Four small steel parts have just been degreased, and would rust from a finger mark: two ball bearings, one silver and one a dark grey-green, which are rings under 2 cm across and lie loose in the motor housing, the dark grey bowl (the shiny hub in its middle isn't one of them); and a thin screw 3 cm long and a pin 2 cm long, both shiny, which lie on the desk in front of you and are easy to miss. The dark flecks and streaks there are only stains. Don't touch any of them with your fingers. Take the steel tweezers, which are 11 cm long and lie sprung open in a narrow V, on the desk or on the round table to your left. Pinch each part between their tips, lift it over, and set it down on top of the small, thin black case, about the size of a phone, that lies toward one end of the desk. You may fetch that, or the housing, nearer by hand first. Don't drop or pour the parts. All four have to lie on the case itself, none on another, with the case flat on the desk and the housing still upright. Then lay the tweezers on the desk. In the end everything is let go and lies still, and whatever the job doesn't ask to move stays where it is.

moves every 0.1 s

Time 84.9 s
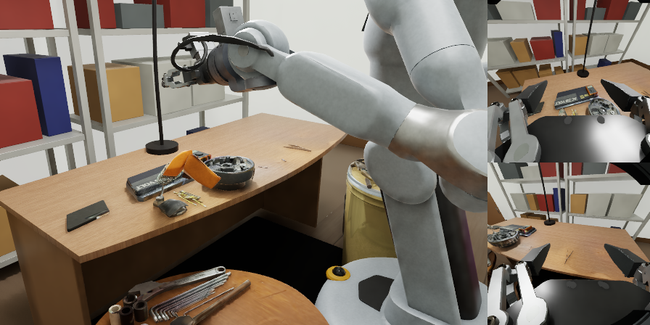C521 R585566573411523539540499592099e702521473 L462536462445529578581497559098e572544355

R495506501498501496460 L494507499496503500500
R490511502495502492460 L488513498492506500500
R479517502492503486460e507504527 L476525495485511500500e443460465
R472523503489504481460e504514541 L468532494480515500500e427443461
R465524500488504479471 L463540491477516500500
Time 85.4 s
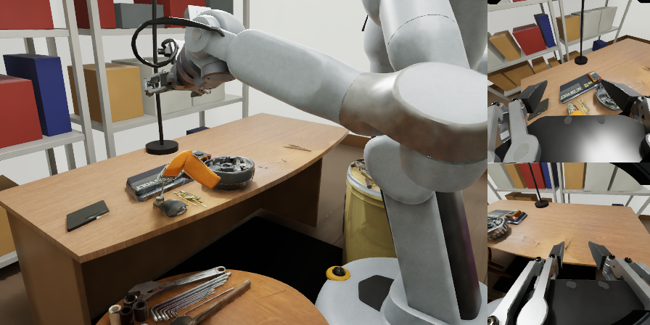C521 R580578575423551540547502588041e703524486 L454546462460547578591509541098e550527344

R463523502488504478483 L462541490477516500500
R462523502488504478495e496496641 L461540490477516500500e423428496
R462523504488504479500e487457687 L460539489476516501500e422414507
R470539501485504471500e456445696 L460540488476516500500
R475550503483505464500e418453679 L461539487477515500500
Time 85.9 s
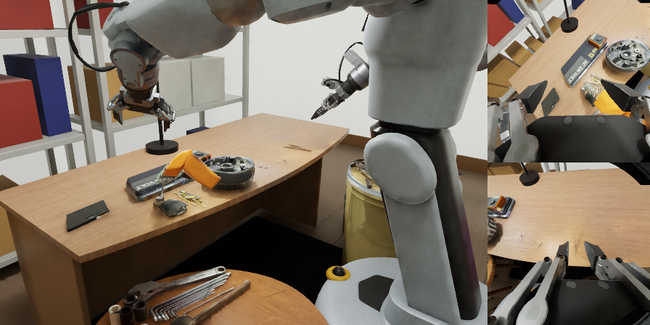C521 R560586574441575529553509585031e694527535 L438565461483575564598519504098e511487349

R493541509489505469500e429457630 L470525485484507502500
R504538518492505468500e426459601 L473529486483509501500
R501532522493505471500e425469575 L472537489480514499500
R493523516494505479500e436482550 L459534493477517502500
R492516514496503485500e448486534 L458537490477516502500
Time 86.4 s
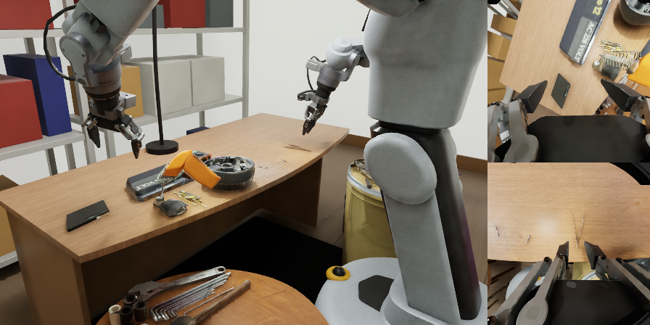C521 R556600576475595519560500580031e666516572 L423581456494593537595517474098e487459383

R494508509499501493500 L459538488476516501500
R499504504 L458535491477516502500
L461530492480514502500
Re496486508 L466526492482512502500
Re495483509 L473518494487508502500
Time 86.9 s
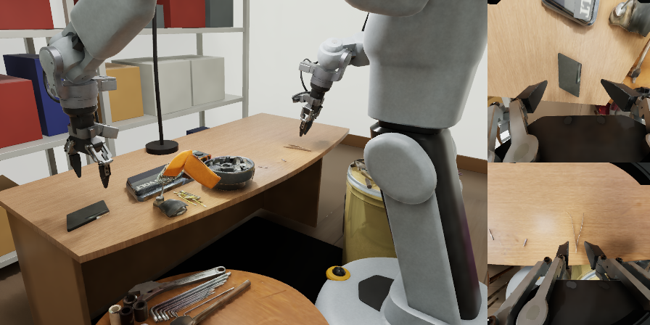C521 R555601577478596518560498580031e659513576 L408598452498600503584503446098e477470417

R502500501 L480512497491506501500
L488504496496503501500
L493500499
L497499500
hold
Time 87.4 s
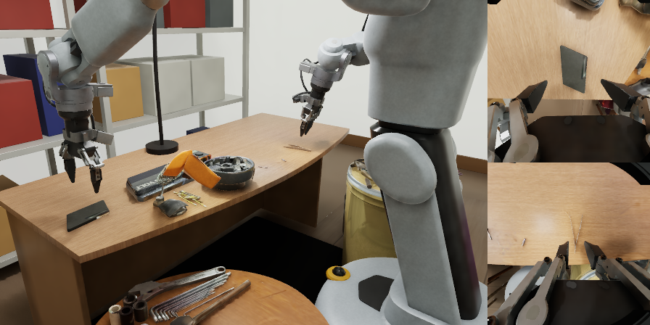C521 R555601577479596518560498580031e659511577 L404600451497600497582500443098e476476423

hold
hold
hold
hold
R498506502 L500505499
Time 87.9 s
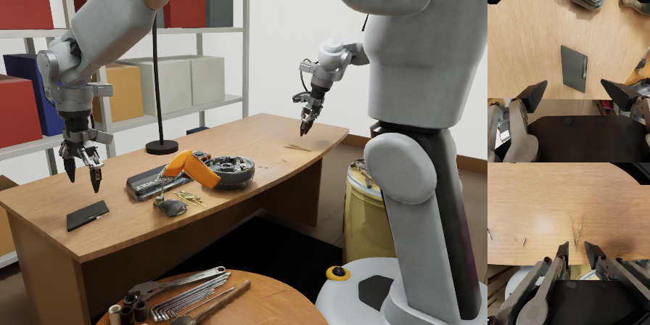C521 R555601577479596518560498580031e658511577 L404600451497600497582501443098e476477423

R496512503 L501510499
R494524506500501500500 L502522497
R494532507e486505503 L502530497
R498527505e487500504 L503528497500499500489
R501517505 L501521499500499500489
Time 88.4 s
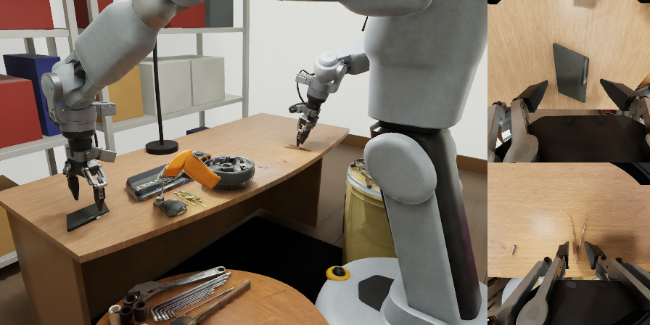C521 R552612579478596518561499579031e655512578 L405612449498600497582500443093e476484425

R499509502 L498512501500500500491
R500506501 L499509502
R500504501e494492505 L499505501
R501503501e494489506 L500504501
R502501502 L500502501
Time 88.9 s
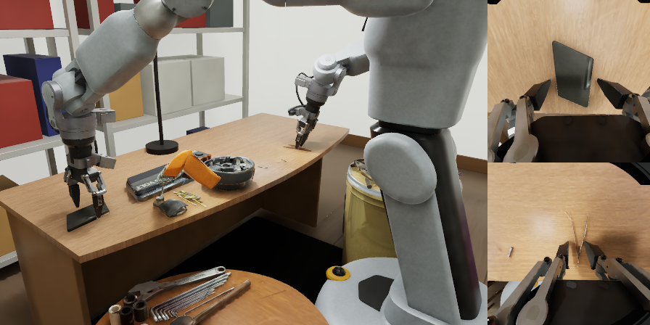C521 R552614579478596518561499580031e653510579 L404615449498600497582500443088e476488426

R501501502
R500500501
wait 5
R501501499
R502503499
R502503500
R502503500e496493504
R501503500e495491505
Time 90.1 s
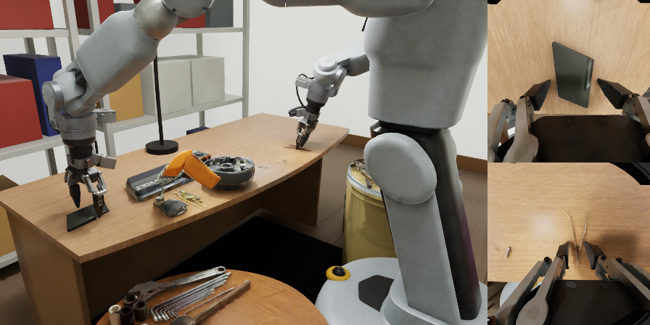C521 R552615579478596518561499579031e652509580 L405615450498600497582500443088e476488426

R501502501
R501503500
R501503500
R500502500
R500502500e495494503
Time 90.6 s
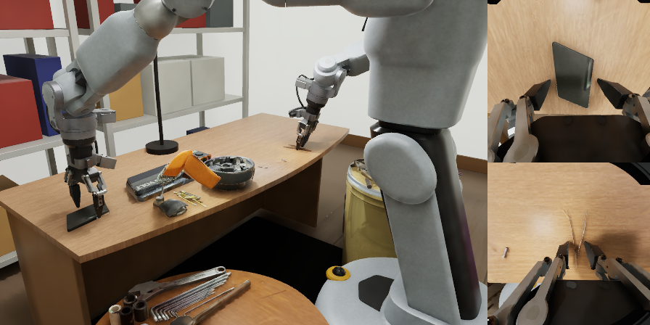C521 R553615580478596518561499579031e651508581 L405615450498600497582500443088e476488426

R500503499e494492504
R501503499
R502504499
R500500500
hold
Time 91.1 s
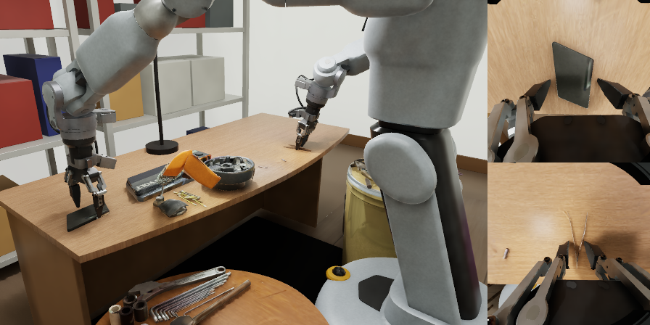C521 R552615580478596518561499579031e650506582 L405615450498600497582500443088e476488426

hold
hold
hold
R501501499 L500500500500500500470
R502501498 L500501500500500500470
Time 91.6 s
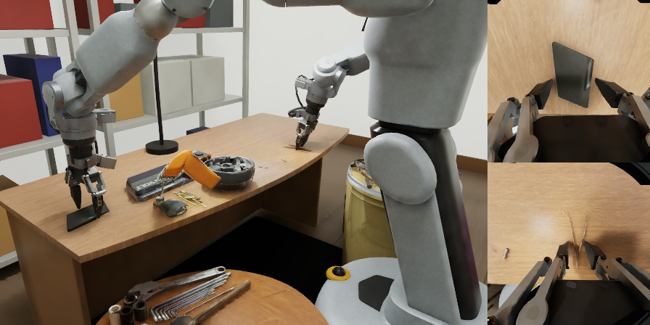C521 R552615580478596518561499579031e650506582 L405615450498600497582500443073e476488426

R502501498500500500482 L500501500500500500477
R502501499500500500482 L500501500500500500493
R501501499500500500487 L500501500500500500493
Re499495502 L501501500500500500492
Re498493503 L501493500
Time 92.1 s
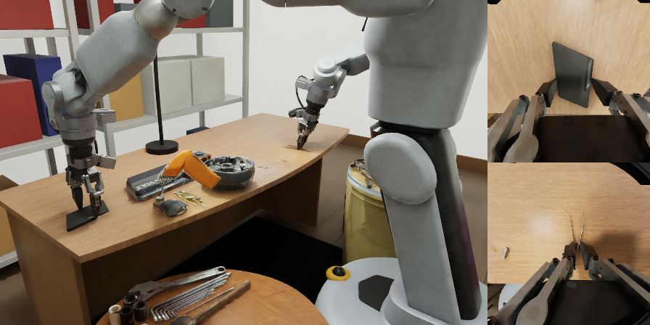C521 R552616579478596518561498579014e650505582 L405615450498600498582500443066e476488426

L500486500
R501493500 L499482498
R501485500 L499483497
R499482501 L500491497
R496482501 L500497498
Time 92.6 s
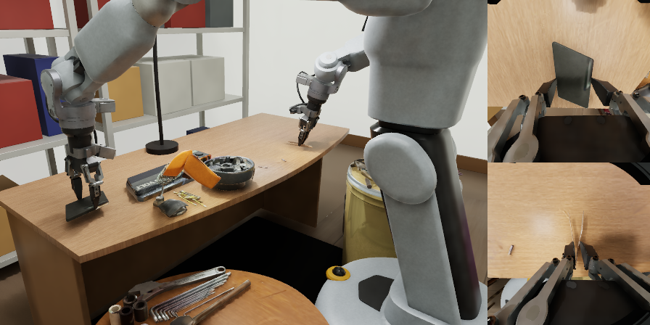C521 R553611579479596518561498579014e651503582 L405609451497600498582501443066e476482424

R498490500 L500499497
R498495500 L500499497
R499498500 L499499497
L499499498
hold
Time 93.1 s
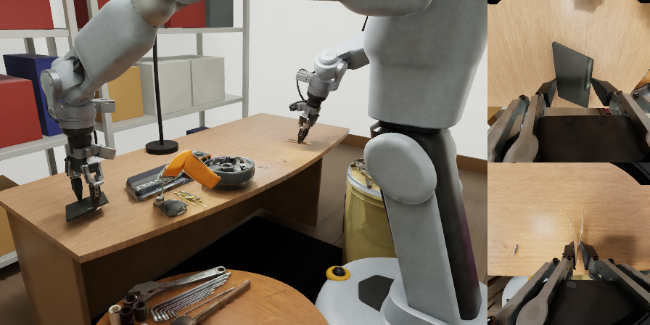C521 R553610579478596518561499579014e651502583 L405609450498600498582501443066e476482424

hold
hold
hold
R500496500501497501500 L502490503
R500492499502495502500 L504480506500502500490
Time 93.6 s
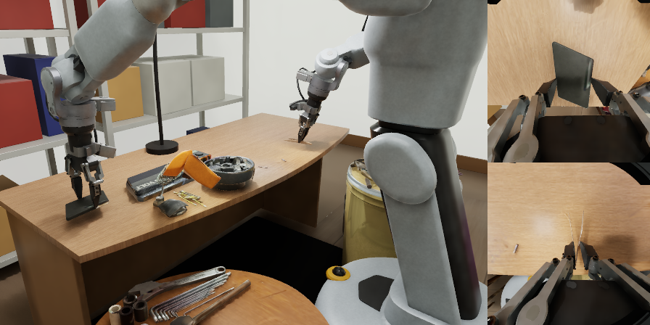C521 R553608580477596519559498581014e653501582 L405607450497600497582501443066e476479424

R501484498505489504500 L513462517500505500490
R502478496507484505500 L522451524500507500490
R504473493510479505500 L536458539501509499490
R503472491511477506500 L546471546501510499490
R504474488511476505500 L554489550500510498490
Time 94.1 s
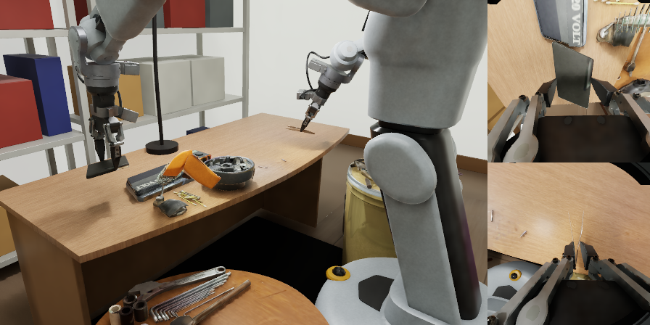C521 R553596579461589524530488595014e664494580 L418588465496600498574501433066e479460423

R505476488512476504500 L554496552500509499490
R503479487512477504500 L554501553500508499490
R504481486512477504500 L555501552500508499490
R504484486512477504500 L553500552500508499490
R503485486512478503500 L553500552500509499490
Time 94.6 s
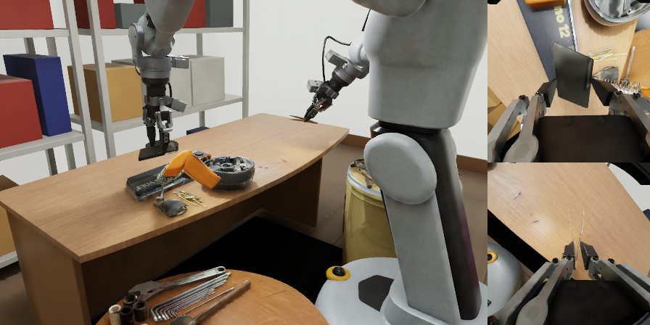C521 R554586574444580523491466594014e675486575 L443588491497600498565500424066e483454434

R502488485513479502500 L552500552500509499490
R501488484513479503500 L552500552500508499490e506503526
R501490483513478502500 L552501551501508500490e506507526
R501492483513479501500 L553502550501508499490
R499493482513479502500 L553501551500508499490
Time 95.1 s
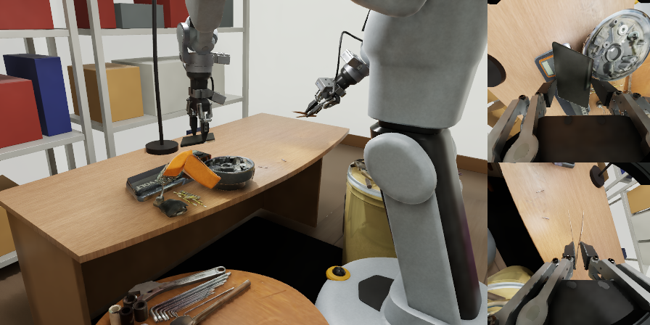C521 R552579567432571518460444572014e681482571 L468587517496600498554501416066e487456449

R499493481513479502500 L552500551500508500490
R499495481513480501500 L550504551500508500490e509521532
R496495481514479501500 L549509550500508499490e508530530
R494496480514479501500 L541532540501505498490
R494496480514480501500 L531550530
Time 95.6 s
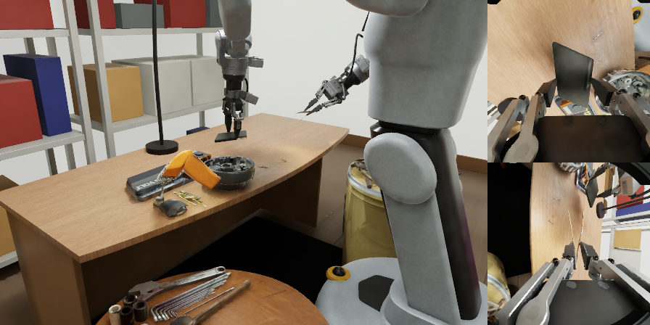C521 R550575557425566509441428536014e683481570 L491595540497600499543501410066e493467465

R492496478514480501500 L518559515
R490496476514480501500 L511557510e503557511
R488496476514480501500 L503536505e498544500
R487497476514479501500 L504519501
R484496477515479502500 L500506503
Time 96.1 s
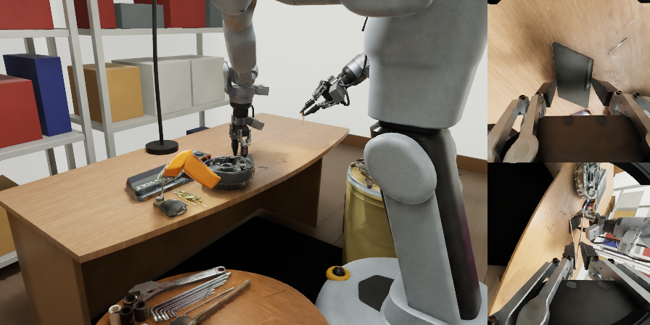C521 R544573545423563497437423493014e679484573 L495614542497600499543500410066e494485470

R482496478515480503500 L500505502
R481496477515480503500 L502503501500500500519
R480497477515480502500 L502501502500500500519e497511496
R478498477515481502500 L502500502500501500515e496512494
R476498478515481503500 L503501500500500499505
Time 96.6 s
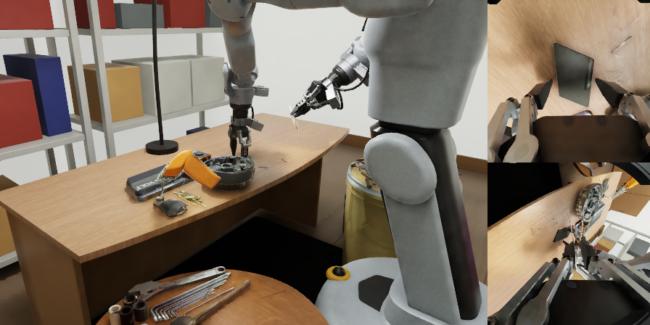C521 R534572532423562486451428452014e668490578 L495615543496600499543500410082e493488468

R475499477515480503500e473521510 L502492500501499497500
R474500478516480503500e471523509 L501482501503499496500
R472499478515481504500 L499462501505498492500
R472500478515481504500 L500449499507498488500
R471502479516481504500 L489443492509497485500e472485447
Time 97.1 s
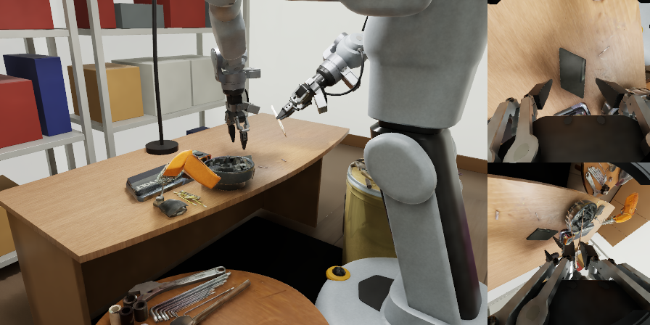C521 R522571519426563476478444420014e652499583 L495599542511599507546501411082e486481458

R471503480516481504500 L480446482509497484500e473491439
R471504480516481504500 L467458471509496484500
R471505482516481504500 L462467467509497485500
R471507482515481504500e461513500 L455475462508496486500
R471508484515482504500e462512498 L453478461508496487500
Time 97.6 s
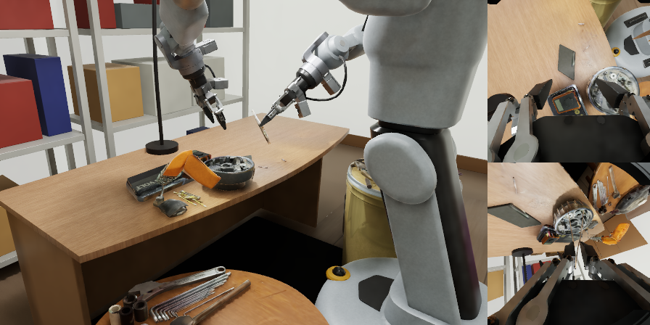C521 R508574508431565469513469406014e631504585 L479580528538590524552501414082e477480430

R473510486515483505500 L452480460508496487500
R475510487515482505500 L452480460507496487500
R480513491514484503500 L456483465506496489500
R483512494512487503500 L460487469505496492500
R488510496510489503500 L472492476503498494500e500502498
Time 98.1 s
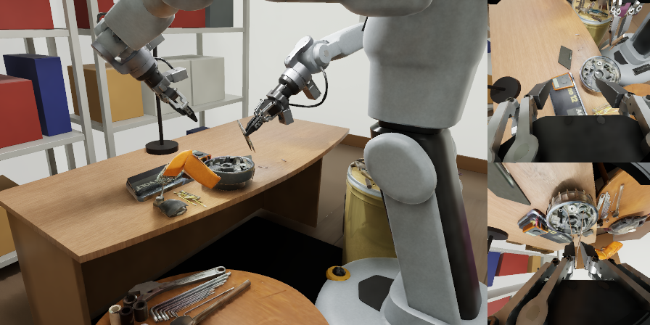C521 R499579501435568466541493409014e616504584 L461571512554576537556501417082e476485418

R491509497508491502500 L480496481501498496500e500498502
R494506499505495501500 L488501487
R496504500503497501500 L494502493
R498502501 L499502495
R498501501e496496500 L500502495
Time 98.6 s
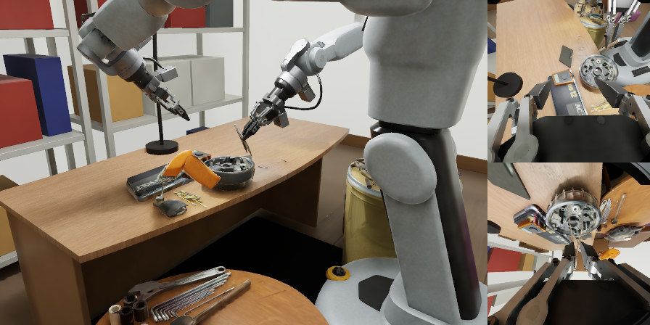C521 R497581501437569465548499412014e612503583 L457569510555574539558500419082e476484419

Re496496500 L500502495
L500502495
L500502496
L500502497
hold
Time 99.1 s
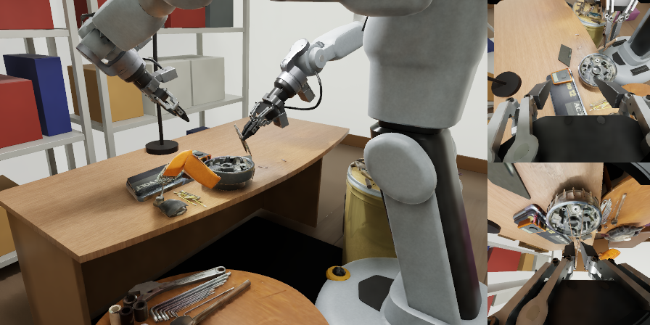C521 R497581501437569465548500412014e611502583 L457570508555574538557499418082e476484419

hold
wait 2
R496502498
R493504496
R490508493
R488512491
